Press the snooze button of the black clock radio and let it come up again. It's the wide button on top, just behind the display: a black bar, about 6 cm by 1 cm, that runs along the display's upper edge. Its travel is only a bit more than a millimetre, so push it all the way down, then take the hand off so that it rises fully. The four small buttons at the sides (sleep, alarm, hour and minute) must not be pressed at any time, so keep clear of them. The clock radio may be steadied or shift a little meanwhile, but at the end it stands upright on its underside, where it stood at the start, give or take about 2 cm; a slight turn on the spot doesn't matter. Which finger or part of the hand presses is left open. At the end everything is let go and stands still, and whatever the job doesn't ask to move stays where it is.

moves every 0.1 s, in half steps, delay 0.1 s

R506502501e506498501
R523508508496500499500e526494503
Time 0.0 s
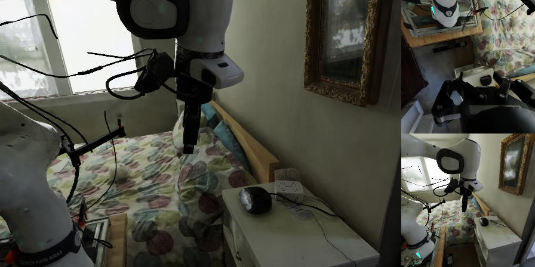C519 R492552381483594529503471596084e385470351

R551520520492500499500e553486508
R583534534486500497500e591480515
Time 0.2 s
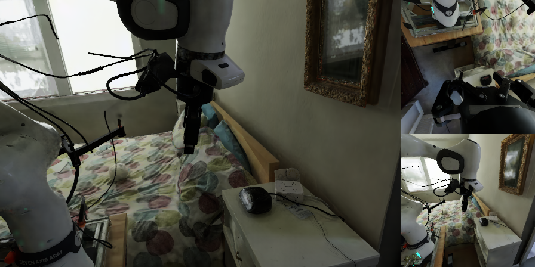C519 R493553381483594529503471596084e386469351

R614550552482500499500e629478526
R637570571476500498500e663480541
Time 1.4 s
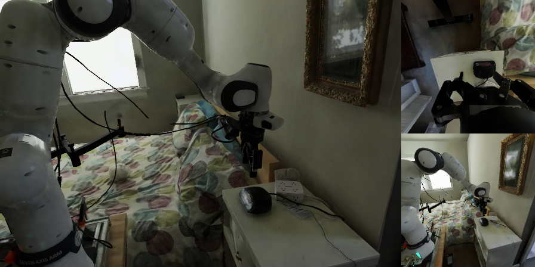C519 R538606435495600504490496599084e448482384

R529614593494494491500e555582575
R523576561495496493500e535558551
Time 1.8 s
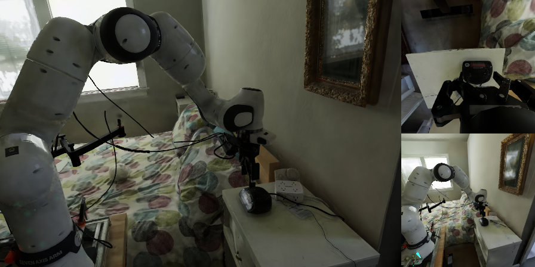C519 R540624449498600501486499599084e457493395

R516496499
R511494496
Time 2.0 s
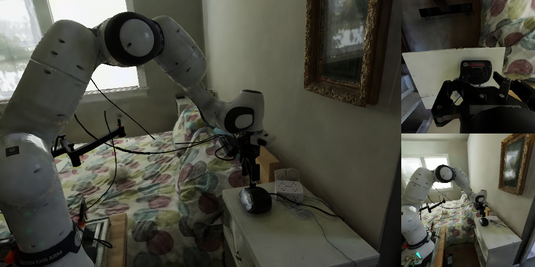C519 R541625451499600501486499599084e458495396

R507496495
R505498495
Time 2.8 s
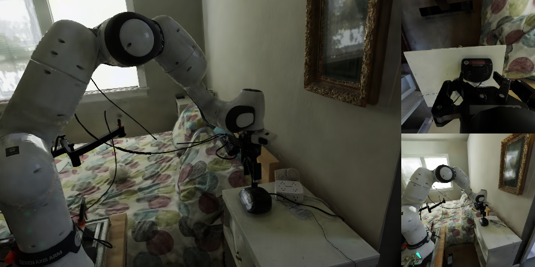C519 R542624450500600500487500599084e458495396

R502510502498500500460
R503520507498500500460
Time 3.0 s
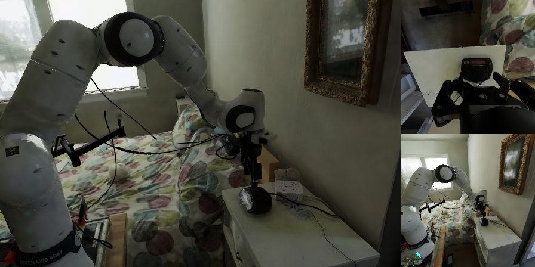C519 R542624450500600500487500599083e458495396

R506530511500500500460
R507536516500500500460
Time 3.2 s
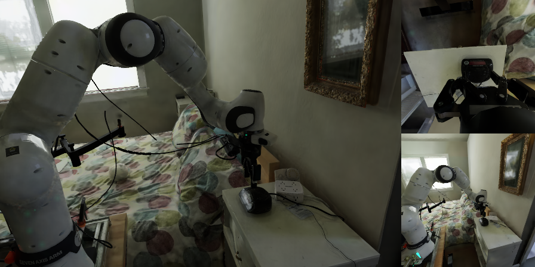C519 R542625450500600500487500599067e458495397

R511538516500500500460
R511538516500500498460
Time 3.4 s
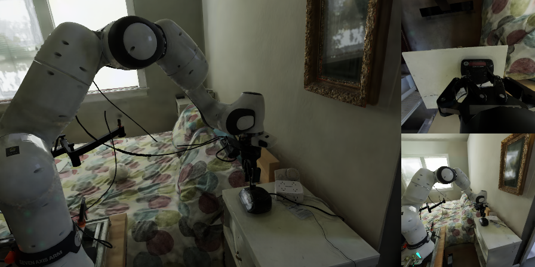C519 R542627451499600499487501599048e459497397

R511538516502500498460
R510534514503500496465
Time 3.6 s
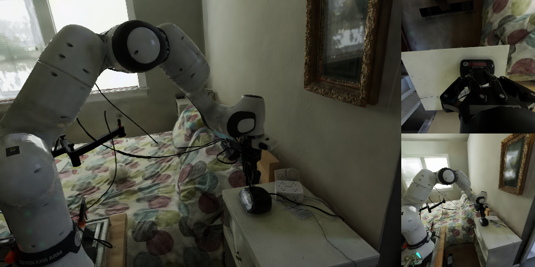C519 R542630451499600498487501599030e460499398

R510528512503500496474
R508522512503500496484
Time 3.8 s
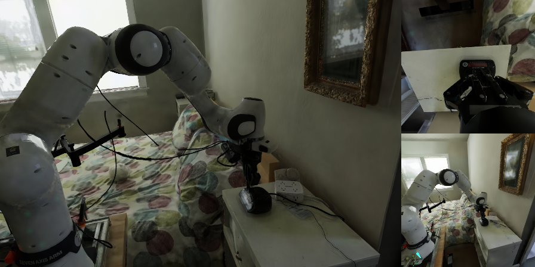C519 R543633451499600498487502599011e461500399

R508516512503500496493
R508514512
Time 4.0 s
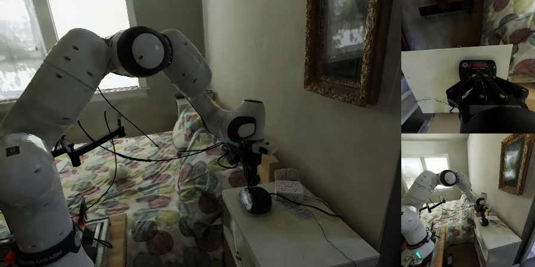C519 R543634452499600498487502599000e461501400

R506514509
R506516509
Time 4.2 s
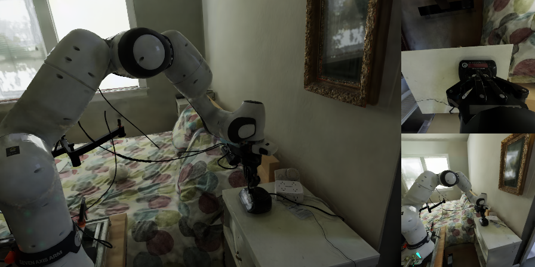C519 R543635452499600498487502599000e462502400

R506518509
R506514509
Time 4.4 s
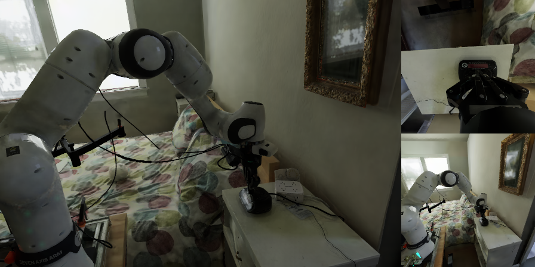C519 R543636452499600498487502599000e462502400

R506510509
R506508509
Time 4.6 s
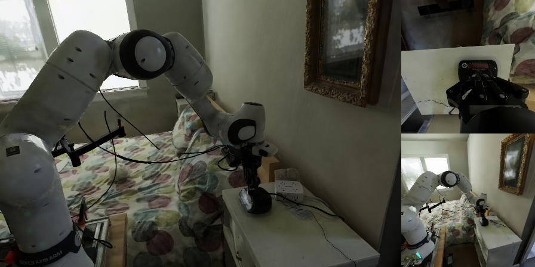C519 R543636452499600498487502599000e462503400

R504508509
R503508507
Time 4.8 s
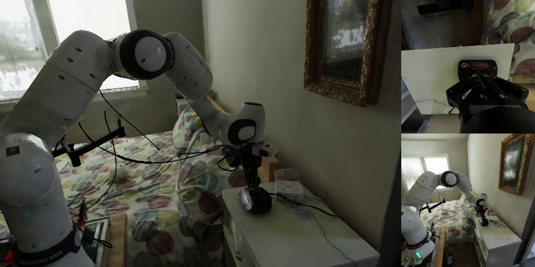C519 R544636452500600498487502599000e462503400

R501508504
R499508504
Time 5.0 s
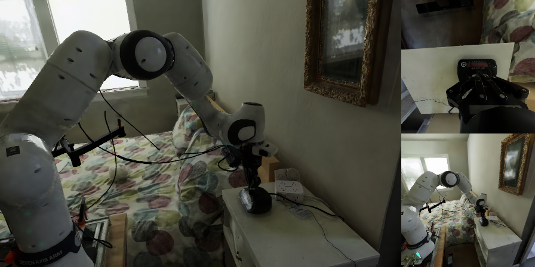C519 R544636453500600499487501599000e462503400

R498508502
R498508502
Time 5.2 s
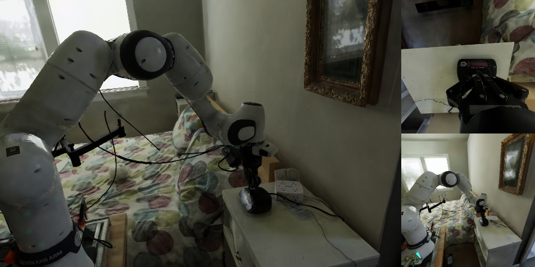C519 R544636453501600499487501599000e462503400

R498508502
R498508502
R498508500
R498508500
R498508502
R498508500
R498488500
R498468500
R496428499502500502540
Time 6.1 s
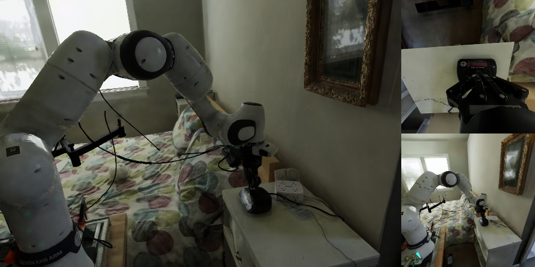C519 R544636453501600499487501599000e462503400

R496388499502500502540
R489358492502500502540
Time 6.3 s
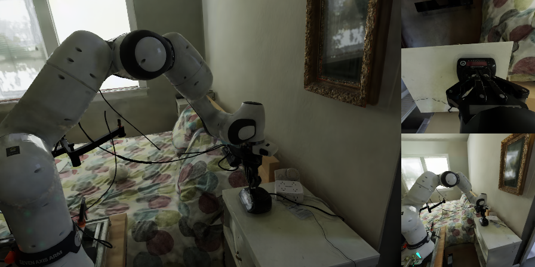C519 R545635453502600500487500599006e462502400

R481340484499500504540
R473358479497500506540
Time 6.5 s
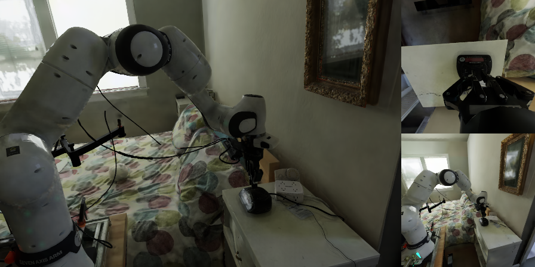C519 R546627455502600501487499599024e460499399

R469384472497500506540
R469426472497500506540
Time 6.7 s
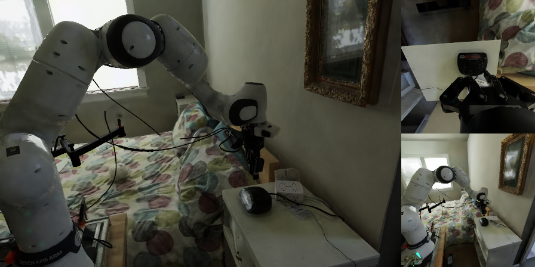C519 R547617455502600502487499599041e457495397

R469456472495500505538
R471472472495500505529
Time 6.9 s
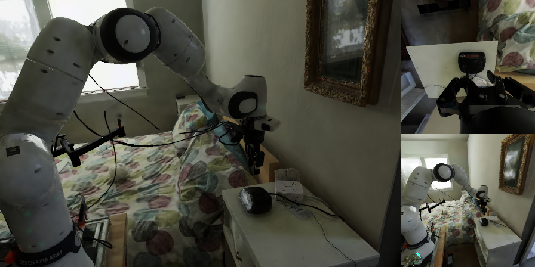C519 R546613455502600502487498599059e456493395

R474478475495500505520
R476476475495500505511
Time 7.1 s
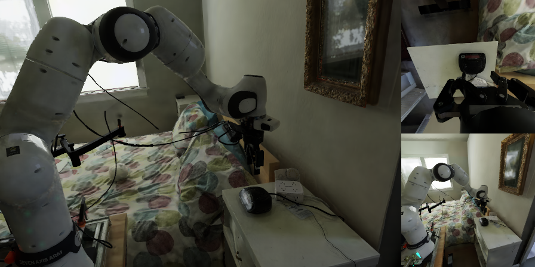C519 R546613454502600502487499599077e456492395

R478472478
R481472480
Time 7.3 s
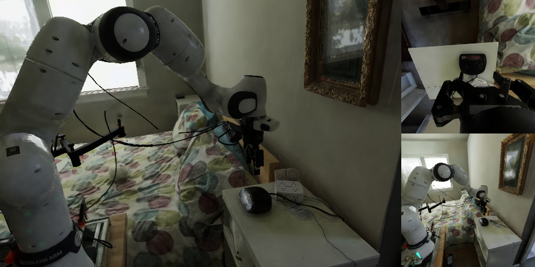C519 R545613454501600501487499599084e455492395

R485476485
R489486492
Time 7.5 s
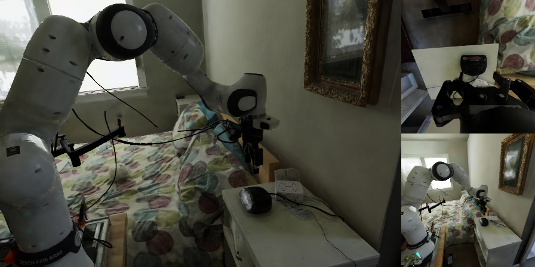C519 R544611452500600500488500599084e454491394

R495496495
R500504500
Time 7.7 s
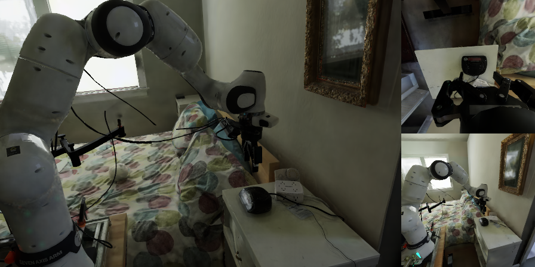C519 R543609451500600500487500599084e453489393

R504508501
R506506503
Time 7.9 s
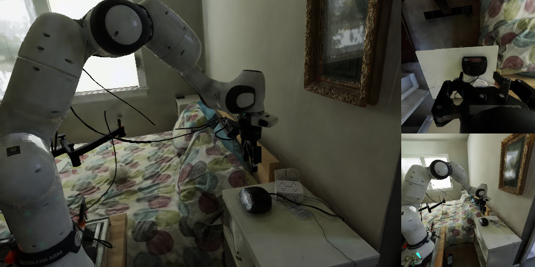C519 R542609451499600499487500599084e453489393

R507506503
R507504505
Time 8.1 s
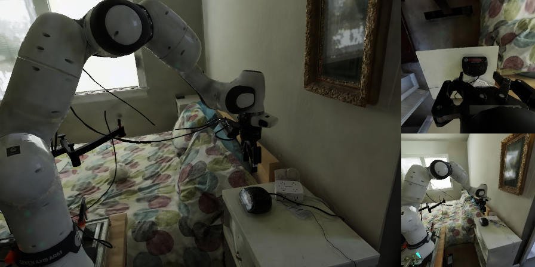C519 R542609451499600499487501599084e453489393

R507504505
R507504505
R507504505
R507504505
R507504505
R507502505
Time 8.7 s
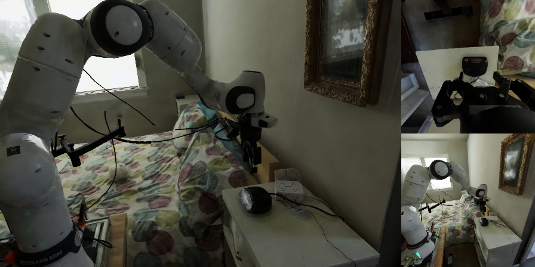C519 R542610451499600499487501599084e453489393

R507500505
R506500503
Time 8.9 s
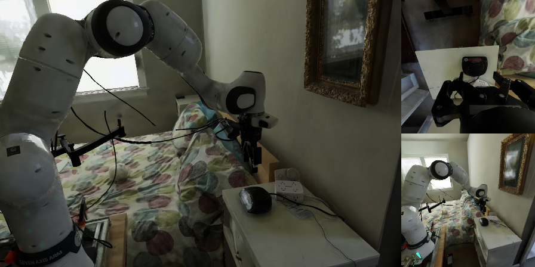C519 R542610451499600499487501599084e453489394

hold
hold
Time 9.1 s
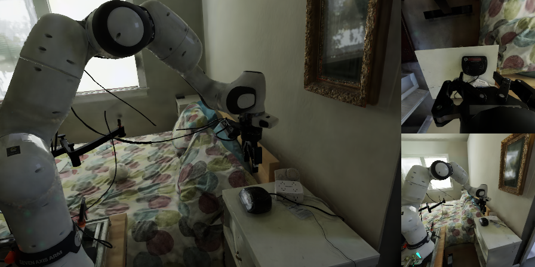C519 R543610451500600499487501599084e454490394

hold
hold
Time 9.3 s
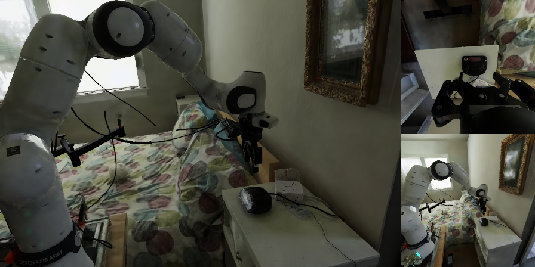C519 R543610452500600499487501599084e454490394

hold
hold
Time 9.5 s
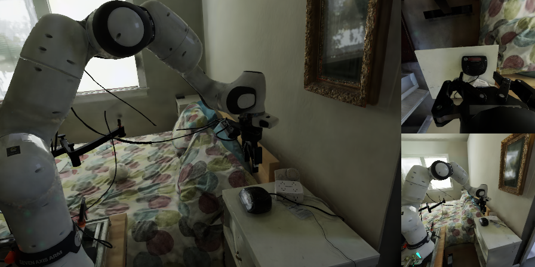C519 R543610452500600499487501599084e454490394

hold
hold
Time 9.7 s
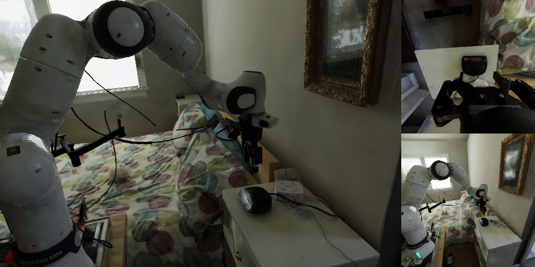C519 R543610452500600499487501599084e454490394

hold
hold
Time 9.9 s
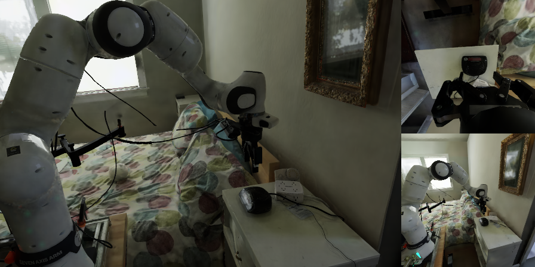C519 R543610452500600499487501599084e454490394

hold
hold
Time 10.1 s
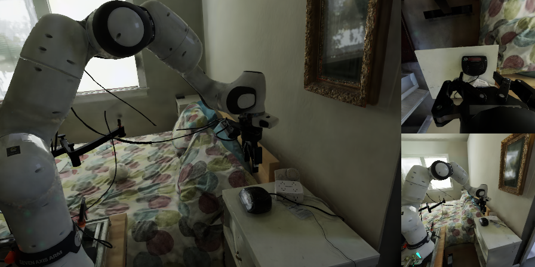C519 R543610452500600499487501599084e454490394

hold
hold
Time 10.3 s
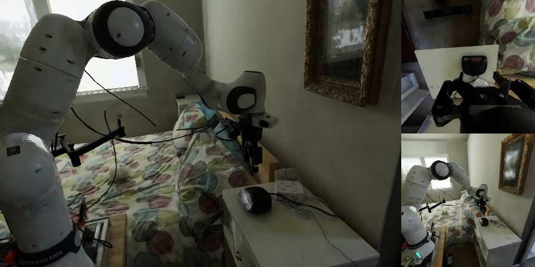C519 R543610452500600499487501599084e454490394

done
